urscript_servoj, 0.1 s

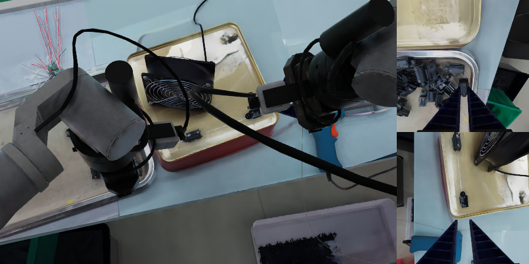R joints -70 -68 72 -101 -83 52 -134, 429 -173 117, 19 34 -92, 97 4 22, 22. L joints -63 37 -62 -78 66 83 118, 385 126 32, -6 -2 -100, -99 -14 6, 13. Camera 157 36 855, 32 -7 -94, -22 -97 0
servoj([-1.2171, -1.1889, 1.2627, -1.7625, -1.4511, 0.9124, -2.3376]) # right
rq_move(200) # right
servoj([-1.1073, 0.6419, -1.0773, -1.3694, 1.1549, 1.4531, 2.0615]) # left
rq_move(222) # left

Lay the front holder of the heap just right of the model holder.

servoj([-1.1977, -1.2969, 1.2522, -1.8734, -1.4240, 0.8964, -2.1966]) # right
rq_move(202) # right
servoj([-1.1198, 0.7222, -1.0466, -1.5534, 1.1482, 1.4920, 1.9627]) # left
rq_move(255) # left
